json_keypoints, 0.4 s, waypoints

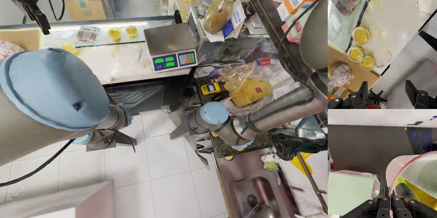R 250 -830 461, -9 -3 -100, -99 -5 9, 4. L 436 410 342, 2 36 -93, -80 -55 -23, 71. Camera -116 4 751, 29 -12 -95, -15 -99 8
{"right": {"points": [260.5, -826.5, 580.0, 261.4, -829.2, 459.4, 237.8, -830.3, 461.6]}, "left": {"points": [433.8, 367.4, 453.9, 400.1, 385.1, 331.3, 472.8, 435.5, 352.4]}}

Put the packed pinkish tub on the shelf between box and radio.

{"right": {"points": [259.7, -825.1, 577.7, 259.5, -829.2, 457.4, 239.6, -830.2, 459.1]}, "left": {"points": [433.3, 367.6, 454.7, 399.9, 385.2, 332.1, 472.3, 435.3, 353.0]}}
